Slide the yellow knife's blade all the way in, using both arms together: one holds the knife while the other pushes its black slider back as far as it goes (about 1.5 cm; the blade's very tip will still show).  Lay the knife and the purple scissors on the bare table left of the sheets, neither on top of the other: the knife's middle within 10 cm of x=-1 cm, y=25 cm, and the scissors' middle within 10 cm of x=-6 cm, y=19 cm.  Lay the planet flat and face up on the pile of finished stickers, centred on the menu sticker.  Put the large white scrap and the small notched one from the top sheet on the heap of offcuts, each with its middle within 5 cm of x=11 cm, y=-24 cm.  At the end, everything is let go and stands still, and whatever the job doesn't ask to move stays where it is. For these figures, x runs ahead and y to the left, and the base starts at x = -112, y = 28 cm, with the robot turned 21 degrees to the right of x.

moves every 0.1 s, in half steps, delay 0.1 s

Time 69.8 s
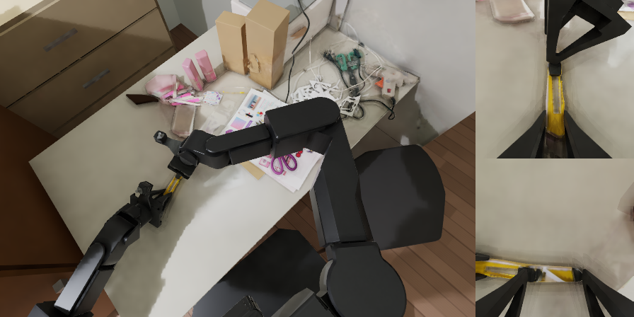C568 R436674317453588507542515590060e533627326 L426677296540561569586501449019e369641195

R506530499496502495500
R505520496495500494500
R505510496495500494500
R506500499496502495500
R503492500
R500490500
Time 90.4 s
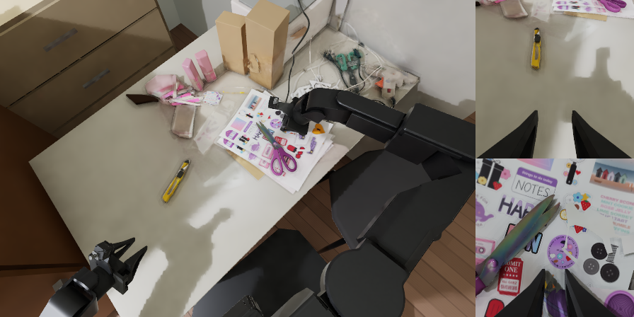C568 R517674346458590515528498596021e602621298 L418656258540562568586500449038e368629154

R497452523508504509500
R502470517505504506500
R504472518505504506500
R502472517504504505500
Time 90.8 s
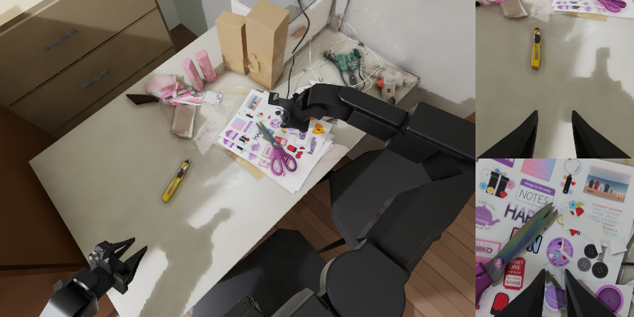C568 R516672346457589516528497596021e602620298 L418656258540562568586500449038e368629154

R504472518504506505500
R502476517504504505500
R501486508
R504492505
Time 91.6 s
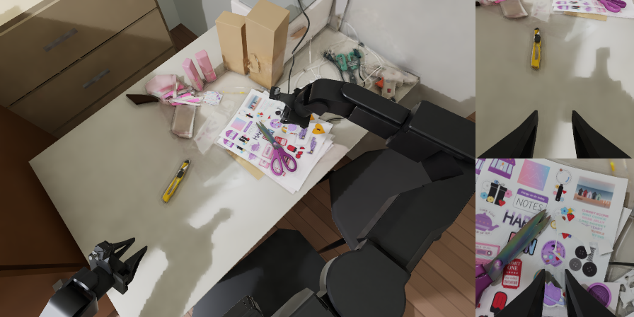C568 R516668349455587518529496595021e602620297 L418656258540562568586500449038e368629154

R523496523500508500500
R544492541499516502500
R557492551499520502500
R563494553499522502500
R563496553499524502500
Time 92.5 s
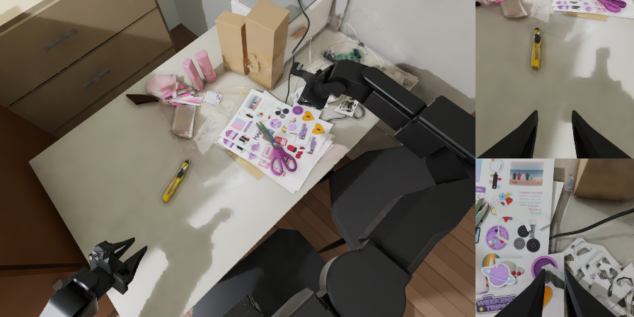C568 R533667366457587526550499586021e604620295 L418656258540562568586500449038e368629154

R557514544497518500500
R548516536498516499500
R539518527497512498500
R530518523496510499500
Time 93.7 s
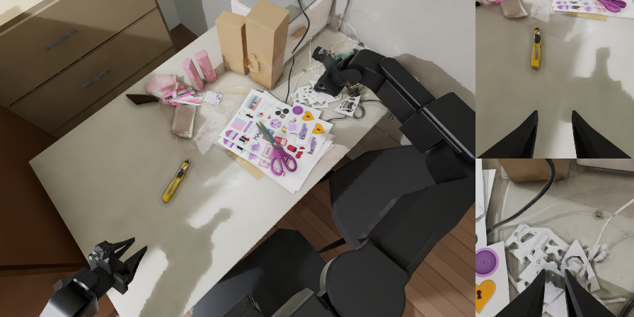C568 R547670378459585532562500578021e604620296 L418656258540562568586500449038e368629154

R498524496497498498517
R499522494498498496517
R498518496498498496511
R498518493
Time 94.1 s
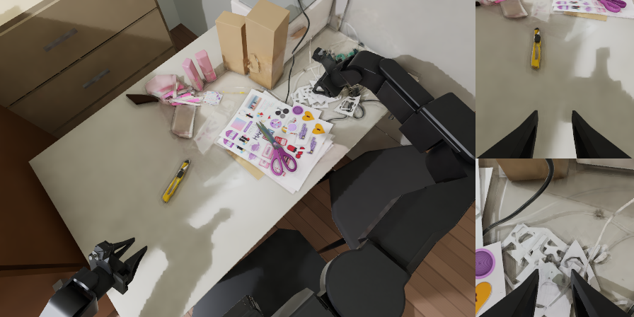C568 R547671378459585533562500578036e604620296 L418656258540562568586500449038e368629154

R498518493
R498518493
R496514495
R497508498
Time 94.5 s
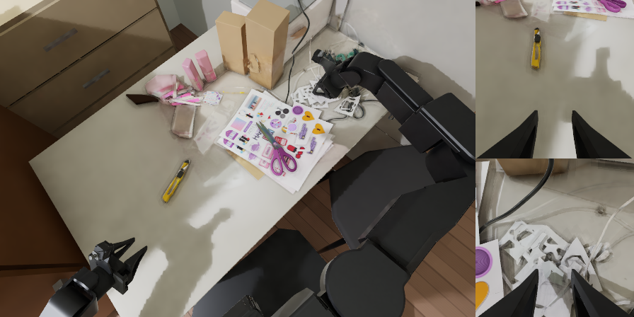C568 R547673377460586531562500579036e604620296 L418656258540562568586500449038e368629154

R497504498
hold
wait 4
R486472495500496500500
R474442488500492500500
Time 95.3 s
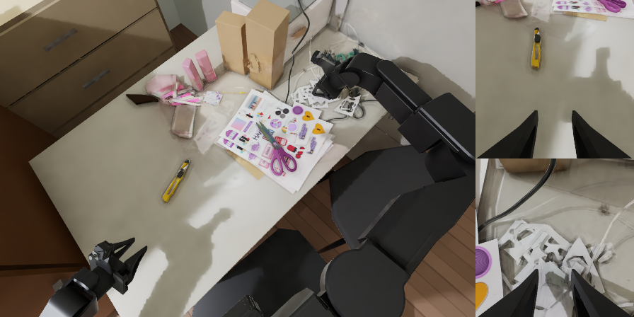C568 R547674376463588529561500579036e603620296 L418656258540562568586500449038e368629154

R446432482505480504500
R426436479506472505500
R448466483503480502500
R445472483505480504527
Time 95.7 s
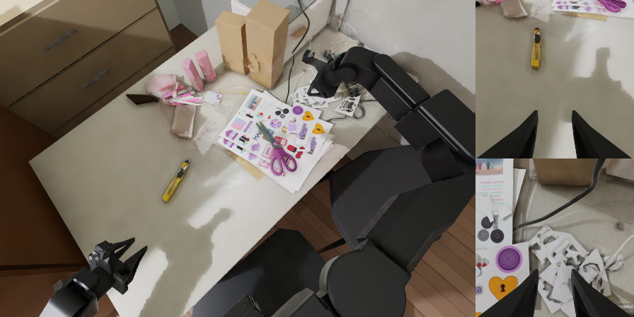C568 R538666372460588524549499587036e602620298 L418656258540562568586500449038e368629154

R441474475504476501527
R437472477505476504515
R432478474505476504500
R433484472504476501500
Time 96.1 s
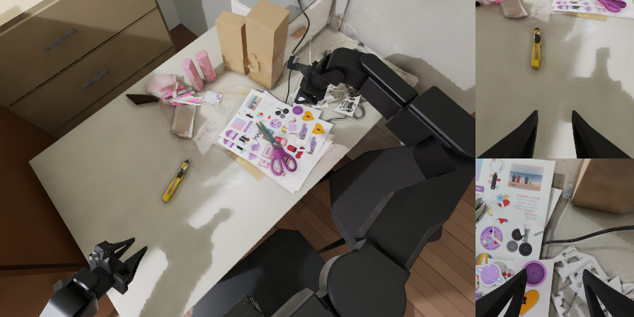C568 R528665367457589518536498593062e598620301 L418656258540562568586500449038e368629154

R433484472504476501500
R435488473505478504500
R449492479503480502500
R456496482503482500500
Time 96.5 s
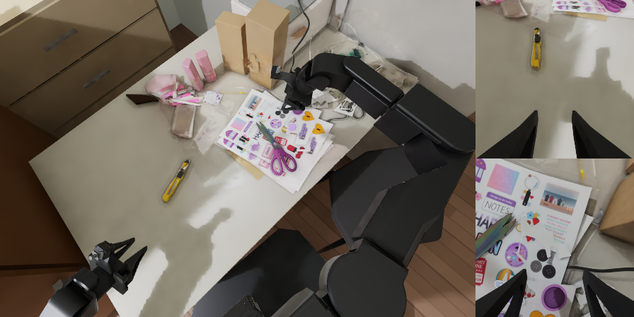C568 R516665362455589512521497598062e594621305 L418656258540562568586500449038e368629154

R460496487503486500500
R474494491502492501500
R484500495e496512505
R488504499
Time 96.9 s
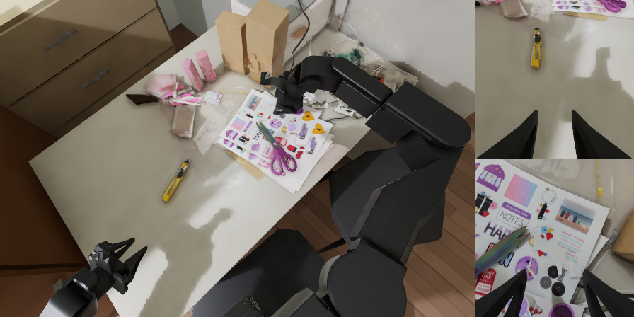C568 R511666360455589511515496599062e592621307 L418656258540562568586500449038e368629154

R484508498
R483502499
R486502499
R488506499
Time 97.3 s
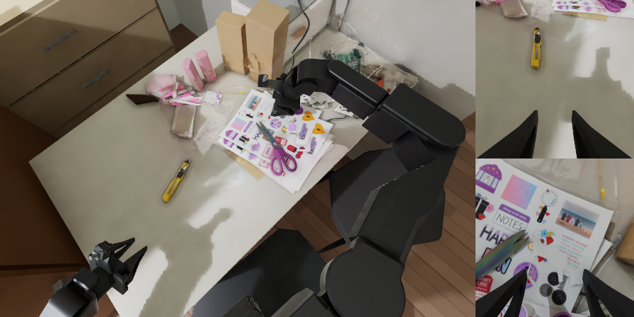C568 R509668360455589510515496599062e591623308 L418656258540562568586500449038e368629154

R488506499
R490502497
R493498500
R496494499
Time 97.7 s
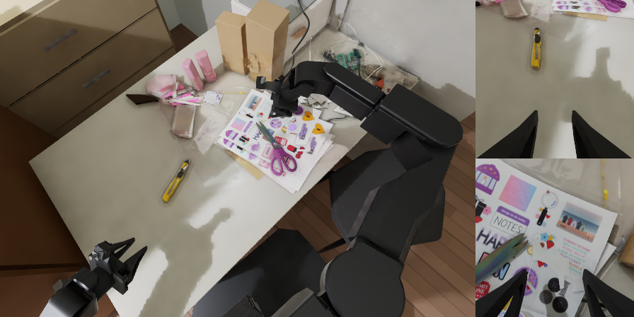C568 R508670360455589510515496599062e590623308 L418656258540562568586500449038e368629154

R496494499
R497494500
R497494500
R497496500
R497496500
R497496500
hold
R498496499
R496508499502502501500
R492520497502504501500
R496532492501506498500
R496534489500506497500
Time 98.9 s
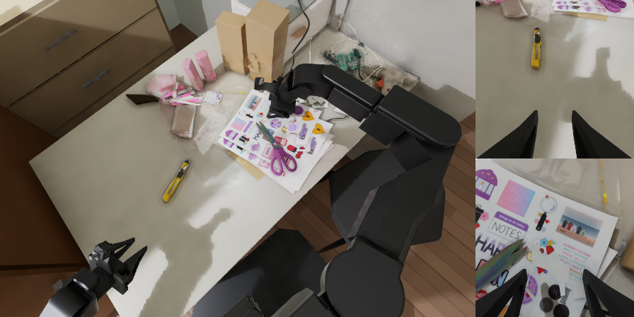C568 R506672360454587514518494598062e590624309 L418656258540562568586500449038e368629154

R497528490
R500526497
R500524500
R500524500
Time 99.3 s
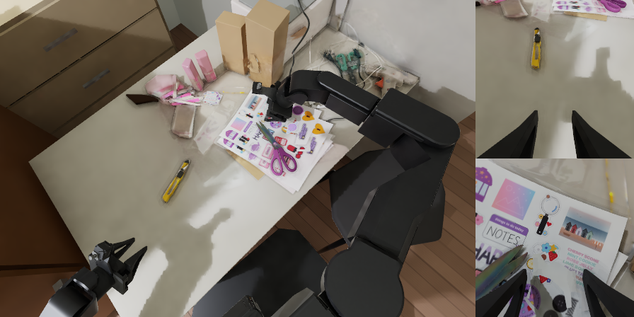C568 R504675359453587514518494598062e589625309 L418656258540562568586500449038e368629154

R502520501
R503516502
R506514502
R506512502
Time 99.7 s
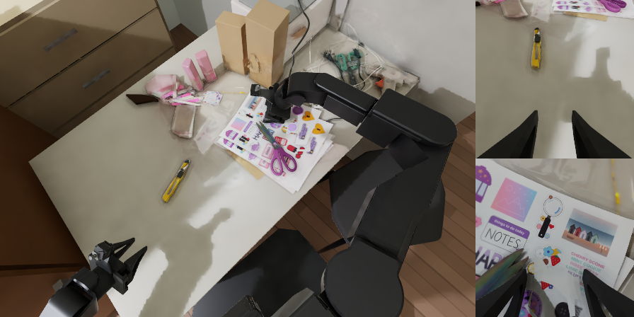C568 R503676359453587514518494598062e589625309 L418656258540562568586500449038e368629154

R506514502500502497491
R506514502500502497491
R507514500497500498484
R506510502498500499489
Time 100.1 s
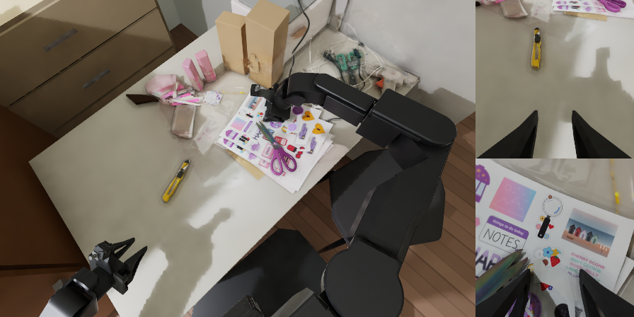C568 R503676359453587514518494598048e589625309 L418656258540562568586500449038e368629154

R506510505500502497494
R508508503498502499495
R506508502498502499495
R505508506498502499505
R506508509
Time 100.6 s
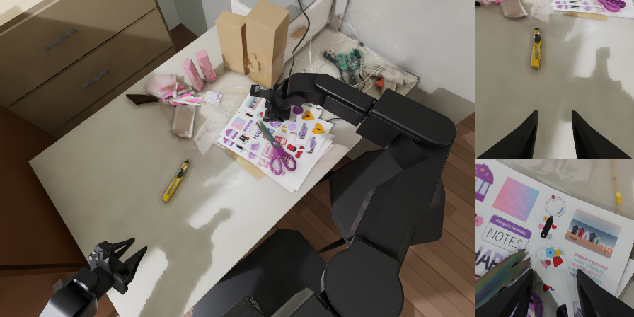C568 R503676360453587514518494598047e589625310 L418656258540562568586500449038e368629154

R506502509
R505496506
R503486510
R502476514
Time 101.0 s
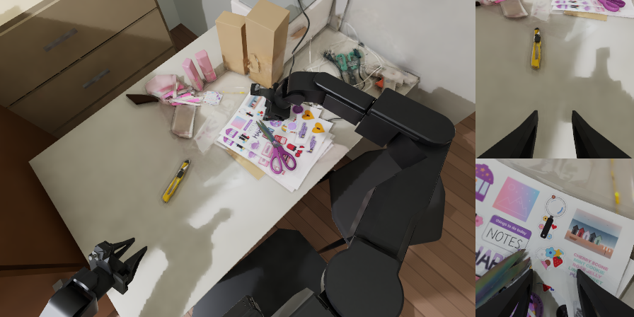C568 R504677360454588513518495598047e588625310 L418656258540562568586500449038e368629154

R499458512
R497440508
R492446504505500506500
R489462504505498506500
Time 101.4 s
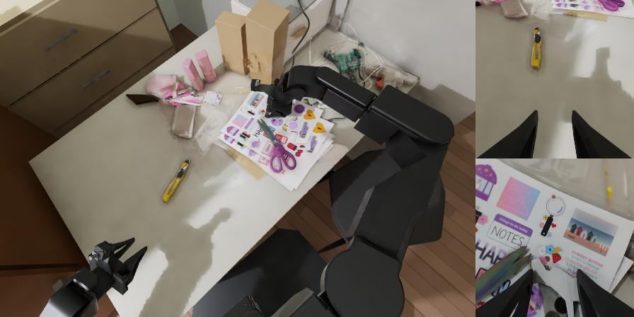C568 R505673362457589512520496598047e587624310 L418656258540562568586500449038e368629154

R492476501504498505500
R492476501504498505500
R492476501504498505500
R492476501504500505500
R492478501504500505500
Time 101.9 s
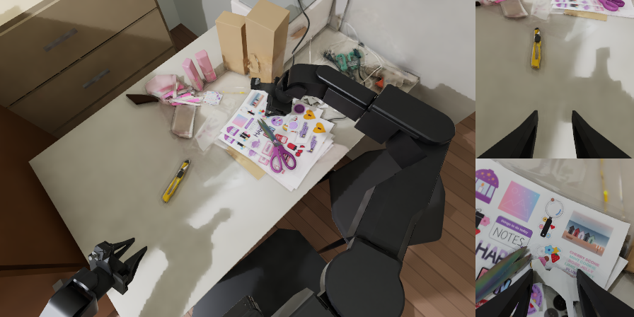C568 R505672362456589513519496598047e588624310 L418656258540562568586500449038e368629154

R494484498
R497492498
R497494498
R497496498
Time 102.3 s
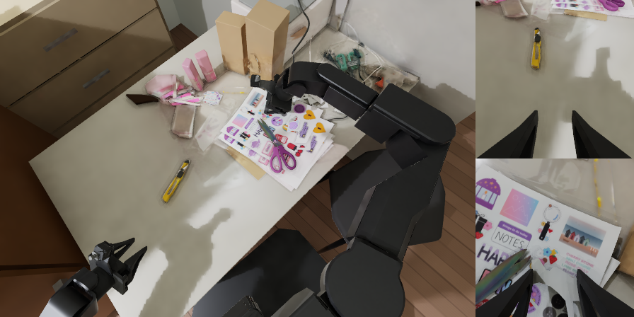C568 R504670362455588513520495598047e588624310 L418656258540562568586500449038e368629154

hold
hold
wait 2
R530496510500512500500
R558490519499526502500
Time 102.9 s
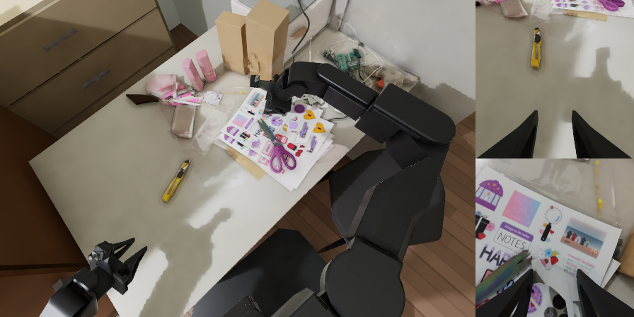C568 R504670362455588514521495598047e589623309 L418656258540562568586500449038e368629154

R558490516499522502500
R564492519500524500500
R563492520499528502500
R556494512499520502500
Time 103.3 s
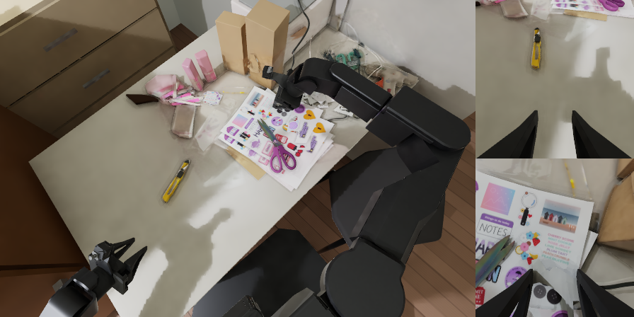C568 R515667366456587522539497592047e594622305 L418656258540562568586500449038e368629154

R561498516500522500500
R565500520499528502500
R559502515497522500500
R564504516497522500500
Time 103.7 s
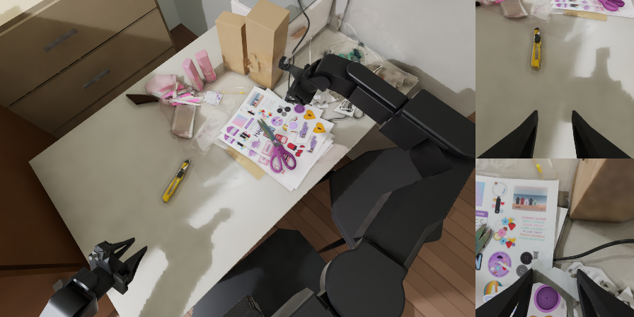C568 R526666370459587528553497585047e599621300 L418656258540562568586500449038e368629154

R569508522497526500500
R574510521497526500500
R571516522497526500500
R564518521497524500500
